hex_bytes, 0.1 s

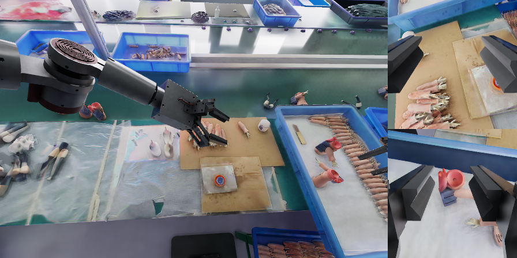R 518 407 152, -66 74 -16, -22 1 97, 34. L 99 364 226, 80 60 0, -15 19 -97, 57. Camera 563, 4 85 53, 100 -4 0

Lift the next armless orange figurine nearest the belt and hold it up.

80080080080080080097F8008008008008008004B3
